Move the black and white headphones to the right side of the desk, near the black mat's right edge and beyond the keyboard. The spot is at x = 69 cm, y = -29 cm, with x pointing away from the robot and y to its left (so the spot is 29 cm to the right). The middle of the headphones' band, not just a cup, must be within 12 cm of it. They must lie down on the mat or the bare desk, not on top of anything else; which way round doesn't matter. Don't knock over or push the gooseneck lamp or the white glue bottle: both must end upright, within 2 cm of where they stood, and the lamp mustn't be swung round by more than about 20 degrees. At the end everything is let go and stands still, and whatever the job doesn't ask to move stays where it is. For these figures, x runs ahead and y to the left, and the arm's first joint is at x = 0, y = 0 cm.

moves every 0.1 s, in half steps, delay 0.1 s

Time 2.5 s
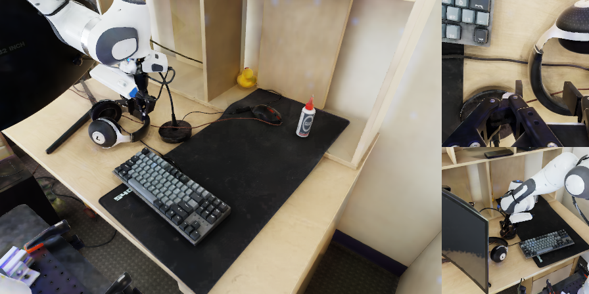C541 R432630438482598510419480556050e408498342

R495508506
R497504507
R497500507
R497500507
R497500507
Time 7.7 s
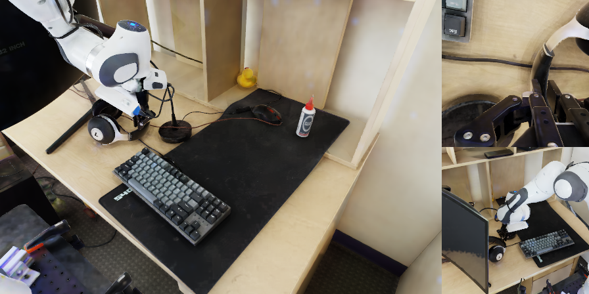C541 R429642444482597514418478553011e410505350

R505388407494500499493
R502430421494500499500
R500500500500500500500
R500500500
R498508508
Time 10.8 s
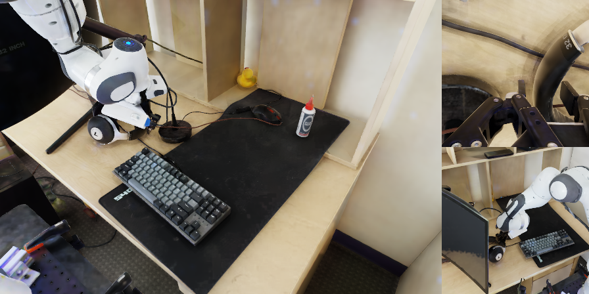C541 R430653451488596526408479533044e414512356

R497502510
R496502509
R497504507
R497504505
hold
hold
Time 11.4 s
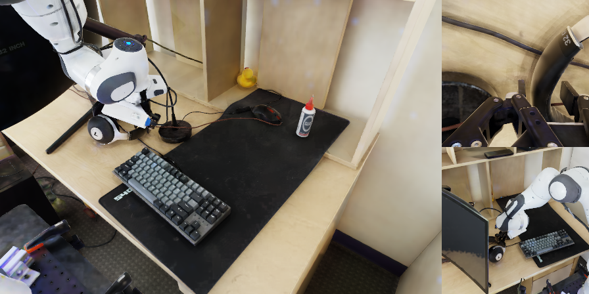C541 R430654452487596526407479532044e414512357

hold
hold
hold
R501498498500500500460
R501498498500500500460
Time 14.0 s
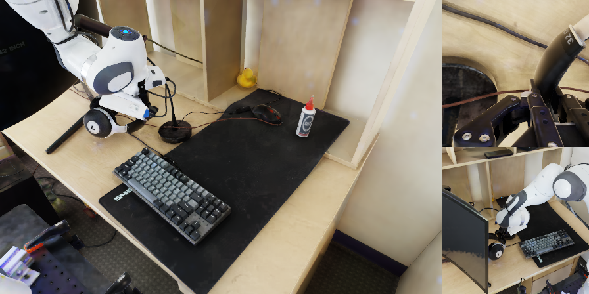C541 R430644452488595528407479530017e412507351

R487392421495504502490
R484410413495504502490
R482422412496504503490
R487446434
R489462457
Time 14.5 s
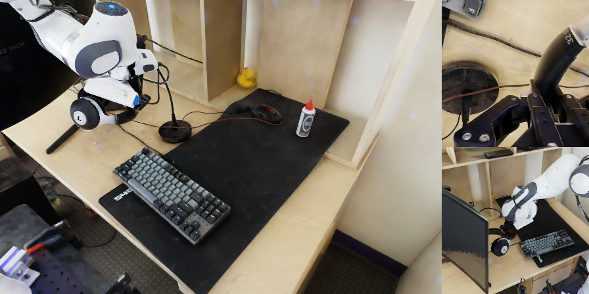C541 R428629441487596527407479531017e406496338

R493476477
R495482491
R496484498
R497484501
R499484502
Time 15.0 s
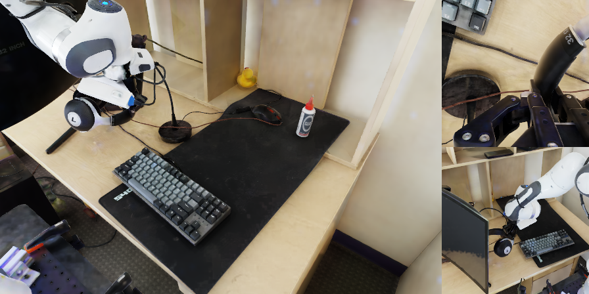C541 R427627436487596526407479531017e404493334

R499486502
R499492502
R500496504
R501502503
R501504503
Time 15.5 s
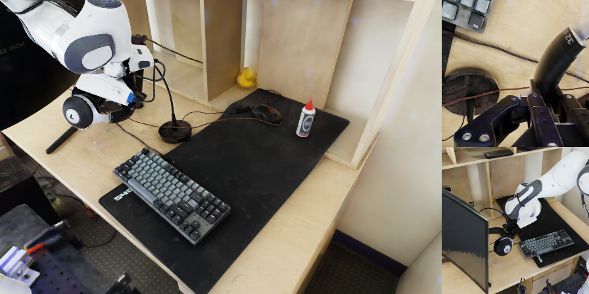C541 R427624436487596526407479531017e404492332

R501504503
R519500484
R537498464
R558496444
R569492429
R571488421
R571486421
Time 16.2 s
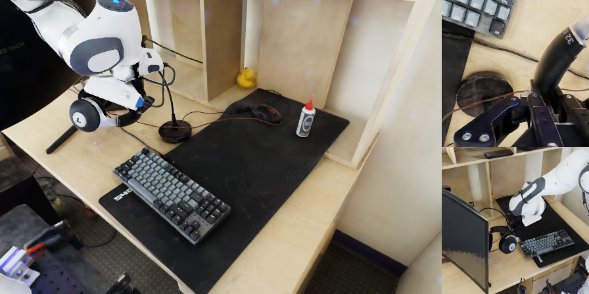C541 R435624430486595526408478532017e405491330

R571486421
R570488423
R553490441
R554492444499500497490
R557492445
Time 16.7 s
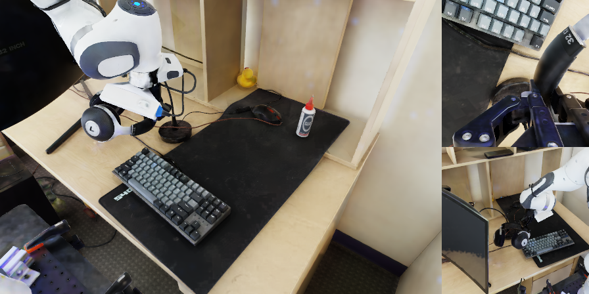C541 R448623418486595526408478532017e406490324

R567494439501502498490
R555494449
R563496448501506498490
R566496450499508497490
R574496447499510497490
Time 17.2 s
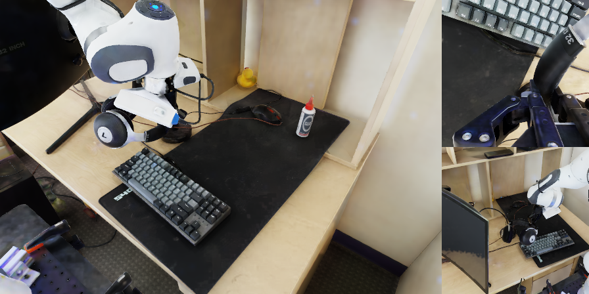C541 R460622410488596527409478535017e407489321

R560496458500508500490
R567496461500510500490
R575496465500510500490
R587496466500514500490
R572500475500510500490
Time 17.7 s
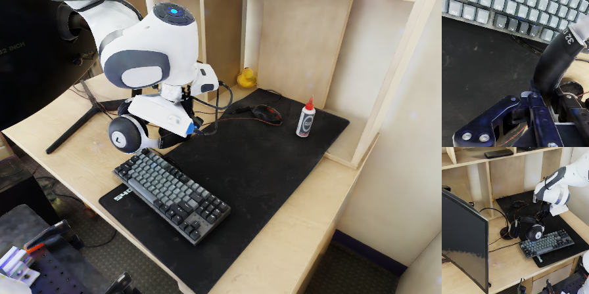C541 R472621402490596528412478542017e409489320

R580506481498512499490
R587512484498512499490
R598516485498514499490
R584518487497512501490
R589522490497514501490
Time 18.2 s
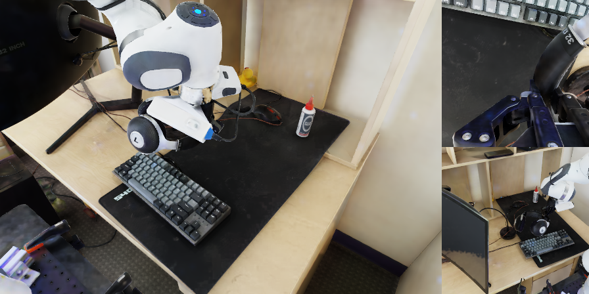C541 R483620397493595530416478549017e412490320

R594522494497514501490
R604522496497518501490
R587522499497514501490
R591524499497516501490
R594524498497518501490
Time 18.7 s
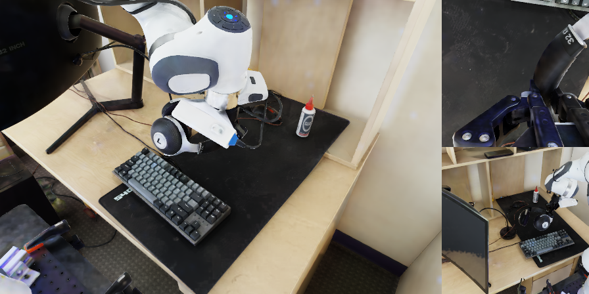C541 R499621395496595530420479556017e420493323

R606524497497520501490
R588522498496516503490
R590532497496516503490
R593540496496516503490
R602546496496518500490
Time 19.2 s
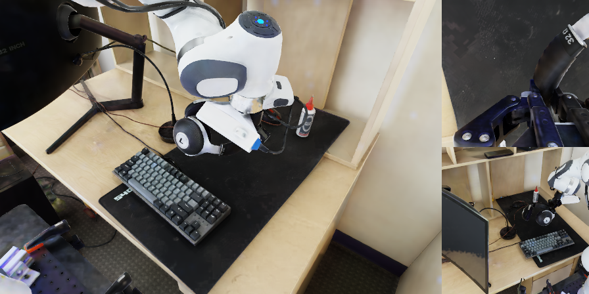C541 R513623393498595531425478562017e427498326

R584542496496514500490
R580556494496512500490
R578566495496510503490
R584576491496508503490
R570566493497506501490
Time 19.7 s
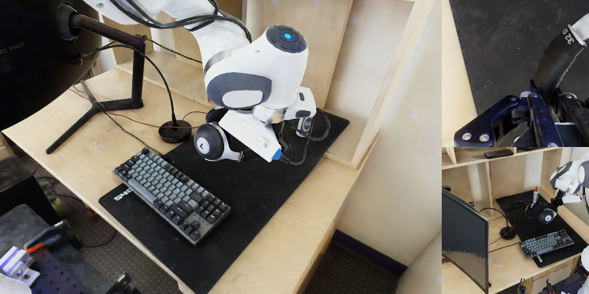C541 R526629392500595531429478567017e435505329

R571574492
R565580494
R563584493
R548568496
R546564497
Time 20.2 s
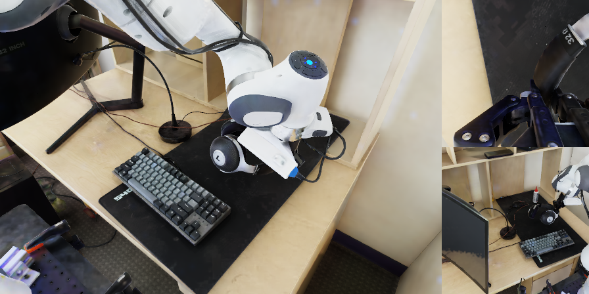C541 R536639389500595530432478570017e444513332

R540556499
R538552500
R536550499
R529544500
R524542500
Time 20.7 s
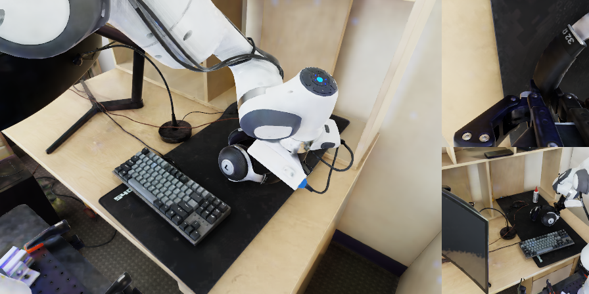C541 R542646388500595530432478570017e448519333

R521538501
R521538499
R521538497
R522540495
R520540494
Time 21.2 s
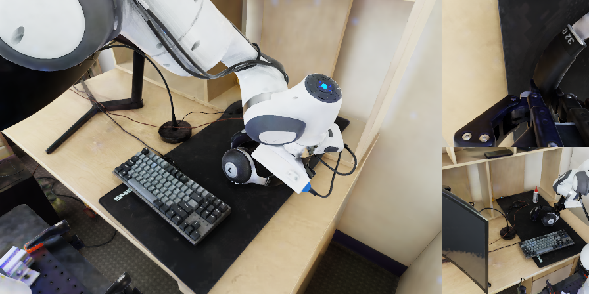C541 R544648389500595530432478569017e450522334

R516536494
R514532493
R511530492
R511528492
R508528493
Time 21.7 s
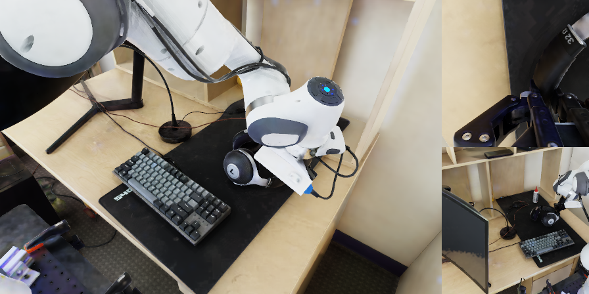C541 R545650389500595531432477569017e452524334

R508526493
R506522492
R504516491
R502510492
R501504494
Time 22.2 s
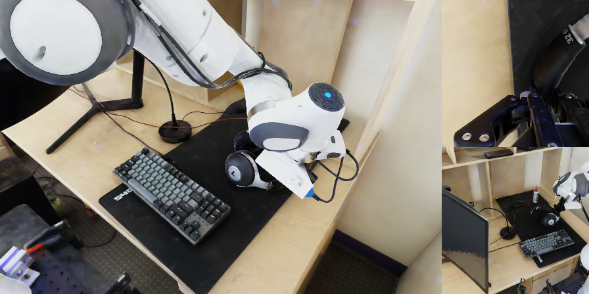C541 R546653389499595530431478569017e453527334

R503500495
R502500496
R502500496
R502500496
R500500496
R500500496
R500500496
R500500496
R500498496
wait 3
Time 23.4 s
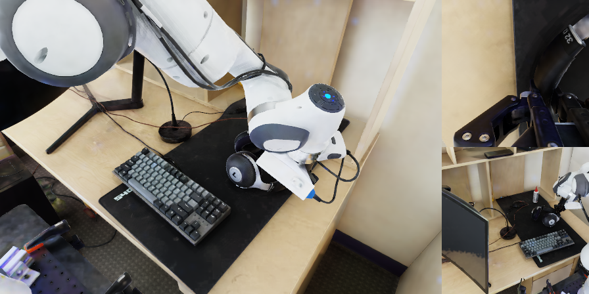C541 R546653388500595530430479568017e453527334

hold
R496498498
R496498500
R496498500499502502534
R496496500499502502534
R496492498499502502534
R494488504501502503524
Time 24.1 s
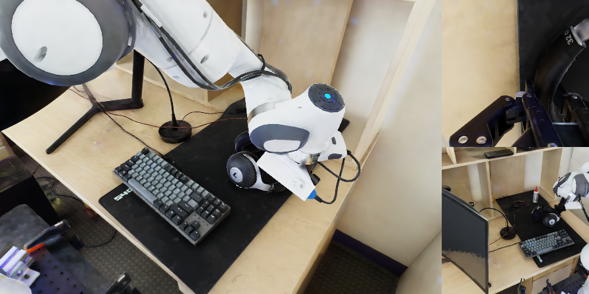C541 R547653387501596529430480569026e453527335

R492468503501502503514
R489448499501502503505
R486416491503502504511
R481392484502502505511
R472378480504500506526
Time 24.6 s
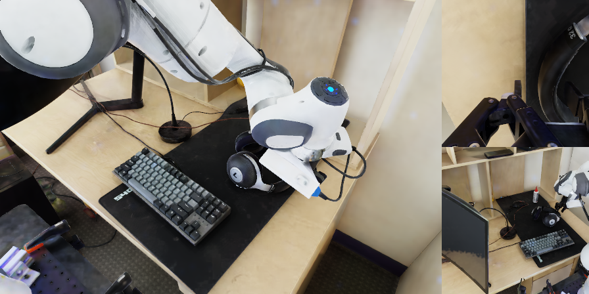C541 R549648385503596528430482569057e451524333

R465372481503500508517
R459382485503500508526
R457396488503502508517
R461430497503502508508
R466460501503500508500
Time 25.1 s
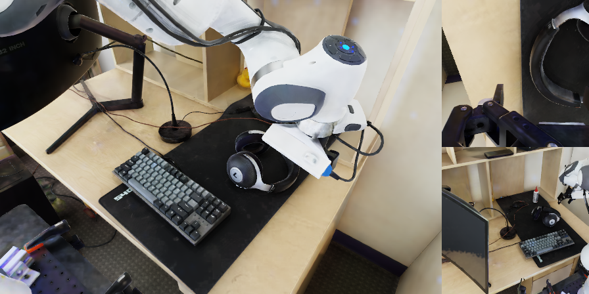C541 R548628380503596528430482569088e445513329

R472484507501500507500
R478494509501500507500
R481496511501500507500
R483492512
R488492512
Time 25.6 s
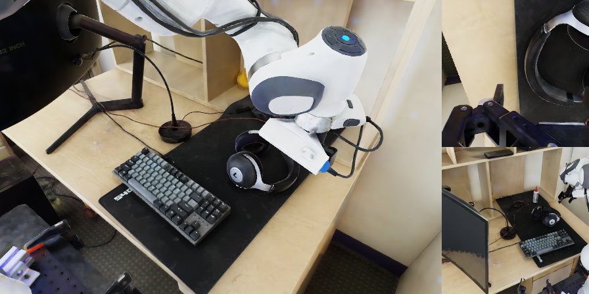C541 R545625379501596528430481569088e443510328

R493490510
R497492507
R500494504
hold
hold
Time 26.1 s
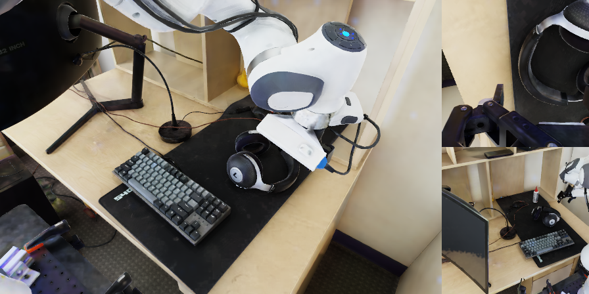C541 R544624380500596529431479569088e442509327

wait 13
R502504501
R502504501
R503504499
hold
hold
hold
hold
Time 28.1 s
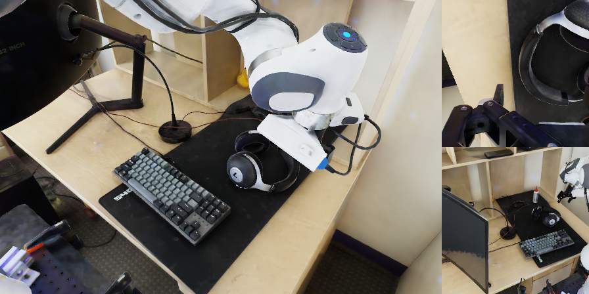C541 R544624380500596529431479569088e442509327

hold
hold
hold
hold
hold
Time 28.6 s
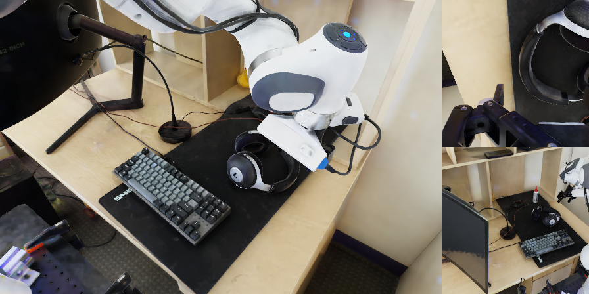C541 R544624380500596529431479569088e442510327

done
